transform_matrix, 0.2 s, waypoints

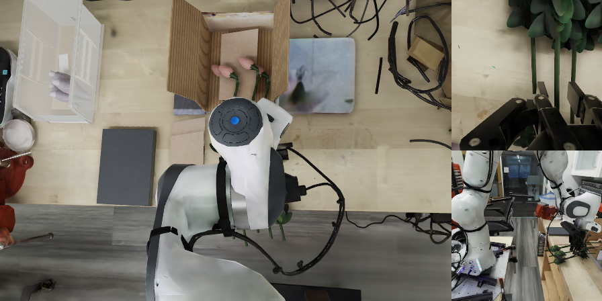R 534 49 53, -9 -1 -100, -16 99 0, 29. Camera 469 -8 865, 12 15 -98, 2 -99 -15
matrix: -0.983 -0.160 -0.087 0.534 -0.160 0.987 -0.014 0.049 0.088 0.000 -0.996 0.053; gripper: 0.029

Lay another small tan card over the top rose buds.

matrix: -0.982 -0.167 -0.087 0.534 -0.166 0.986 -0.010 0.050 0.087 0.005 -0.996 0.057
